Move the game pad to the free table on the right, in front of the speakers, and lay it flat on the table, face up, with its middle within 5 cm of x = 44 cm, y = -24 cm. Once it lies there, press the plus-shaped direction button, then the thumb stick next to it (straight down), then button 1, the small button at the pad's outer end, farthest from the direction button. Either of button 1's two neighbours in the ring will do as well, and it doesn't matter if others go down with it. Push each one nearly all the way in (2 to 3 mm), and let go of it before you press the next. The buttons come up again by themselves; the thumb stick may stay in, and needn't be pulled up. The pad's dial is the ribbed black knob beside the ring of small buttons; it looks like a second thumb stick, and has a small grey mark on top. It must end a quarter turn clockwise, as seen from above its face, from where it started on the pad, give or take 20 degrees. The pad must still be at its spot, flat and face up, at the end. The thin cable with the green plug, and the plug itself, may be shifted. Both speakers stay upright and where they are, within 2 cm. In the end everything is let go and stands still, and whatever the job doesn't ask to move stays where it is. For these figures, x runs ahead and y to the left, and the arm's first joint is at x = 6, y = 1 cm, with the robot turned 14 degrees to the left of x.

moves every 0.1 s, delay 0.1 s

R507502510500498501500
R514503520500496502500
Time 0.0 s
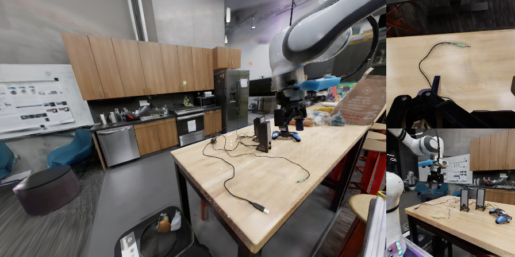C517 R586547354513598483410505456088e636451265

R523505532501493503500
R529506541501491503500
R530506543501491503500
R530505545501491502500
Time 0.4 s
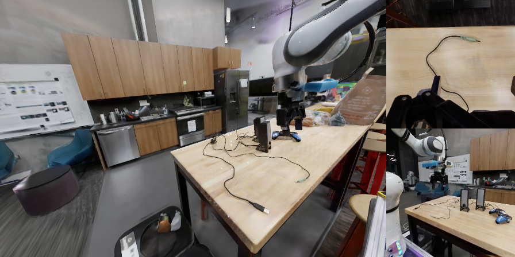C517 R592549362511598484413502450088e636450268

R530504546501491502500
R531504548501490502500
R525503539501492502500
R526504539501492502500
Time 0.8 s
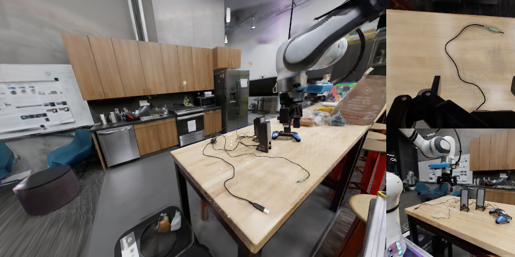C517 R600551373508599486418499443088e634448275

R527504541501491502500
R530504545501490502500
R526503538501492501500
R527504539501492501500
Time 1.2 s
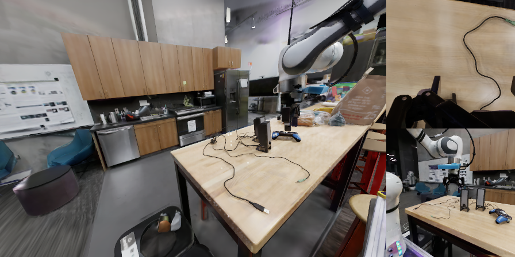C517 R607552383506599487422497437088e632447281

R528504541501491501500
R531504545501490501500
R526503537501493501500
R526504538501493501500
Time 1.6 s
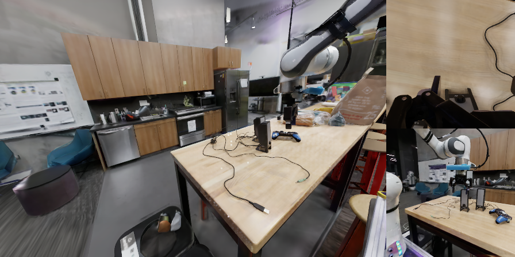C517 R614554392505599488427496432088e630447289

R526504540501492502500
R524504538501492502500
R526505541501492503500
R526505544500492504500
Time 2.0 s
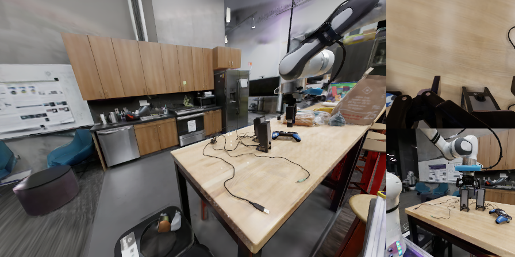C517 R621555401505599490432496427088e628447296

R520504535500494503500
R521504536500494503500
R521505537501493503500
R523505540501492504500
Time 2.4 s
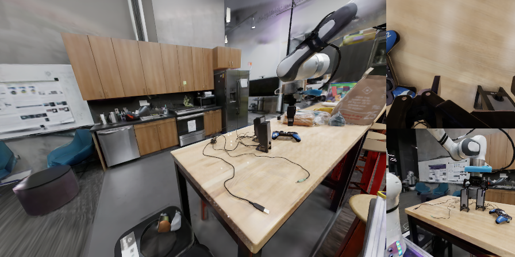C517 R627557410503599490437494422088e625448305

R526505543501492504500
R527505544501492504500
R527506545501492504500
R527506544501491503500
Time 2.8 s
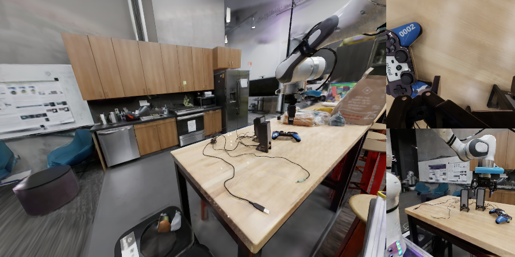C517 R634558420500600491443493418088e623450314

R527506544501491503500
R527506543500491504500
R526506542500491504500
R525505540499493503500
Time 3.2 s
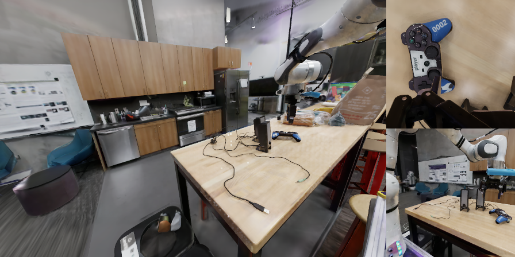C517 R642560431498600493450493413088e621455324

R522504536499495502500
R518503531499497502500
R511501523499498502500
R509501519499498502500
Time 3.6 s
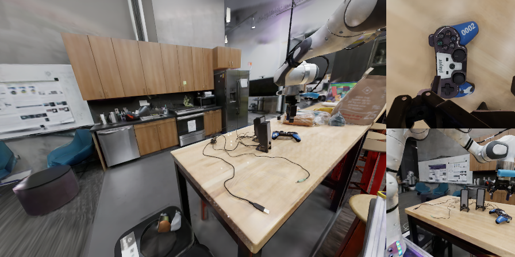C517 R648562439498600493453492412088e620459333

R507500517499498503500
R506499516499499503500
R506499515
R506500514
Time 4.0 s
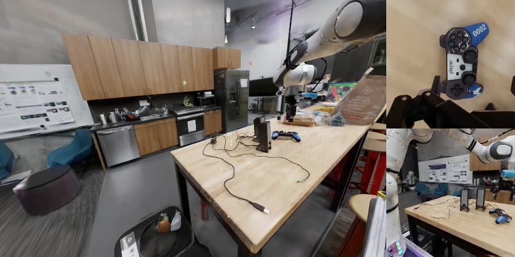C517 R650562442498600492453492412088e620462337

R506500513
R505500513
R504500511
R502499509
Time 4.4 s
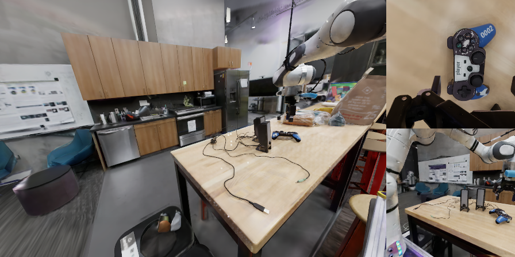C517 R652562445498600492453492412088e620464339

R501499507
R500498505500498503500
R499498504500498503500
R499498504500499503500
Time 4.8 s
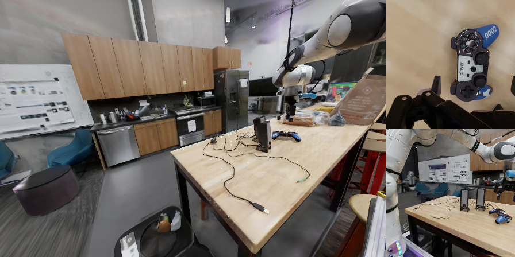C517 R652563446498600492453492412088e621465340

R499498504
R500499503
R500499502
hold
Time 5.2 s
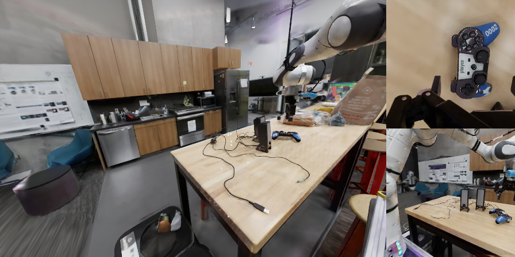C517 R652562446496600492454491412088e621465341

hold
hold
hold
hold
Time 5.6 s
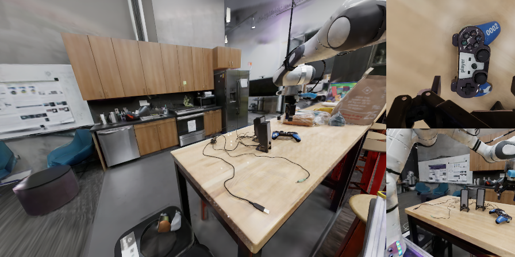C517 R652562447496600492454490411088e621466341

hold
R495507497
R490513495
R487523493
R487530492
R490535493
R493537494
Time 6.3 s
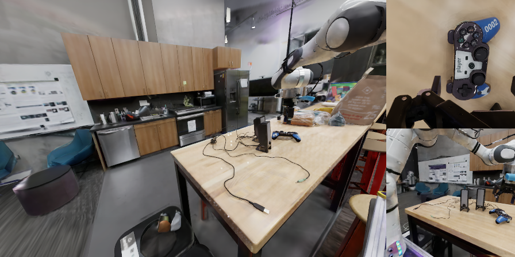C517 R649569445495599490455489411088e621466342

R495537495
R497537495
R498532496
R499528496
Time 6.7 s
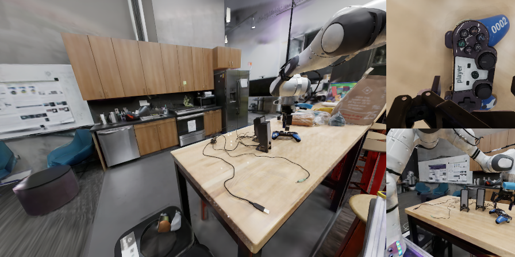C517 R648580444495599490454488412088e620468344

R499521497
R500516498
R500511498
R500509498
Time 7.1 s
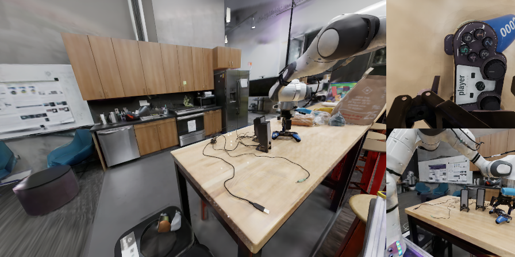C517 R648585444495599489454489412088e619470346

R500506498503500499490
R500504498503500499490
R500502498502500499460
R500500498502500500460
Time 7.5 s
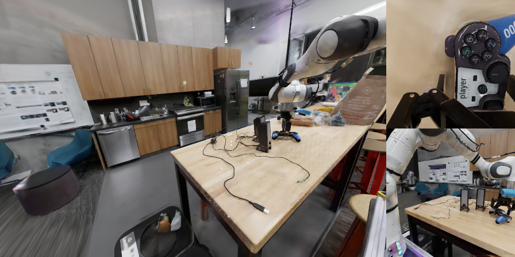C517 R648586444496599490454489412076e619470346

R500499498502500500460
R500499498502499500460
R500498498502499500460
R500498498502499500460
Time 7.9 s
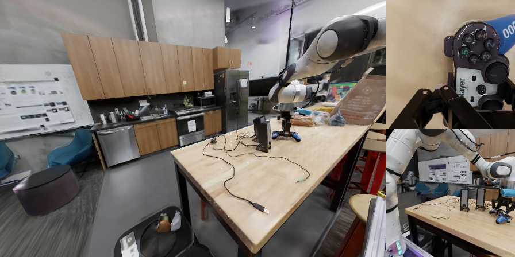C517 R648586444496599490454489412058e619470346

R500491498502500500460
R501483498
R501471498
R501459498
R501462497
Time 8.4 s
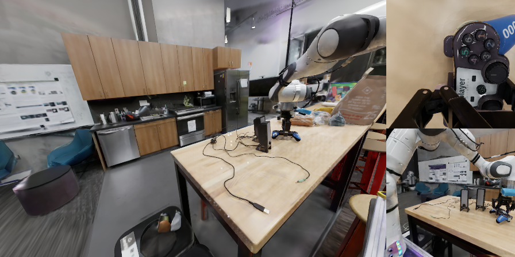C517 R647583445495600492454490412058e620469345

R501470495
R502481493
R503489493
R504492492499499497490
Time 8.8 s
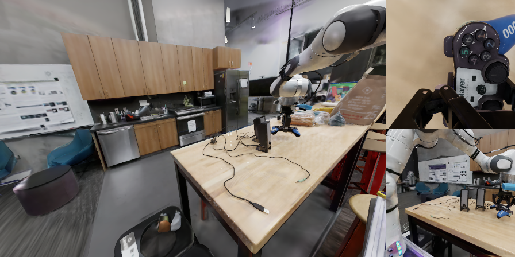C517 R647578445494600493454491411058e620467343

R503492493
R501493495
R499495495
R498498496
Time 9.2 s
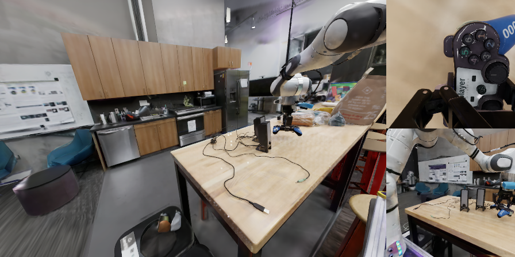C517 R648576444496600492455491411058e620466342

R498500497
R498501499
hold
R500501502
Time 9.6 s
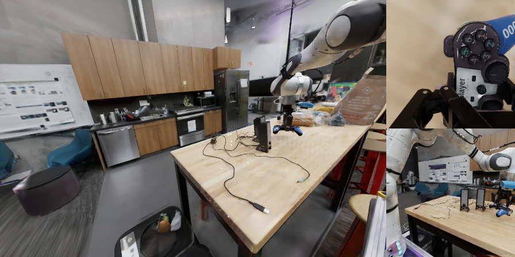C517 R647576443496600492455491411058e620466341

R501501502
R502501502
R502501502
R501501502
R501501502
R500501502
R500501502
hold
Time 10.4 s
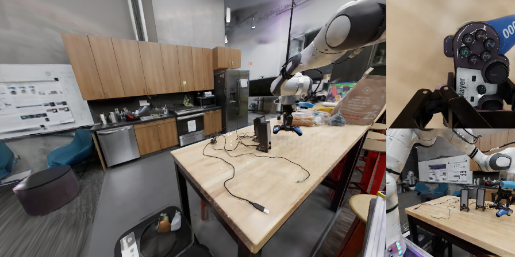C517 R648575443496600492454491411058e620465341

hold
R501500491
R501499480
R502498466
R501495455
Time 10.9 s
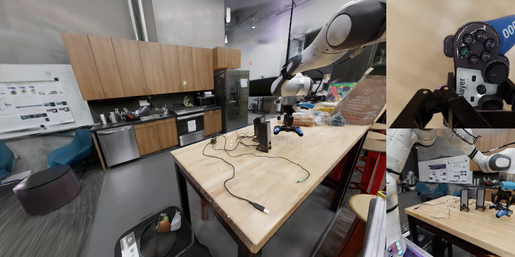C517 R649577440497600492455491411058e620464339

R500492456
R499492453
R499493450
R498494455
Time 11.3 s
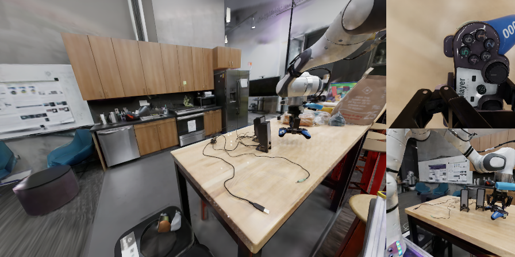C517 R650576428498600491455491411058e622458331

R498497453
R499498452
R499498463
R499499463
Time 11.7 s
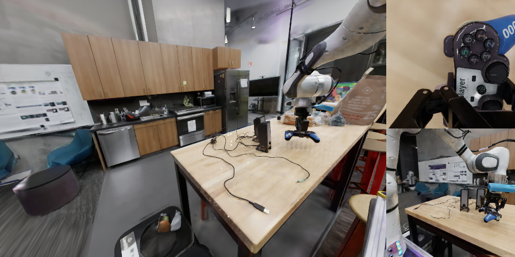C517 R650577416497600491455491411058e624453322

R500499464
R500502464
R500504464
R500506469
